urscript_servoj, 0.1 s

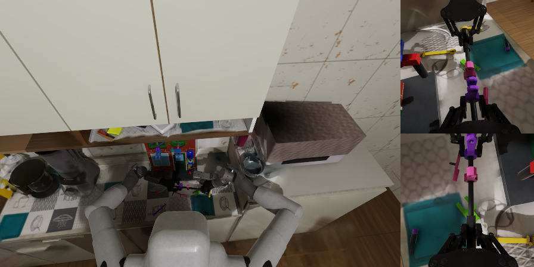R joints 72 43 -93 -88 38 33 41, 449 -72 64, 10 49 -87, 99 -13 5, 15. L joints -67 33 100 -50 -57 -22 -65, 468 62 51, -12 -86 -49, -99 16 -4, 21. Camera -78 -32 1231, 63 -2 -77, -1 -100 2
servoj([1.2561, 0.7446, -1.6144, -1.5357, 0.6612, 0.5711, 0.7092]) # right
rq_move(203) # right
servoj([-1.1655, 0.5833, 1.7403, -0.8802, -0.9982, -0.3854, -1.1290]) # left
rq_move(180) # left

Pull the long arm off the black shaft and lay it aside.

rq_move(255) # right
servoj([-1.1645, 0.5913, 1.7407, -0.8916, -0.9981, -0.3813, -1.1190]) # left
rq_move(255) # left
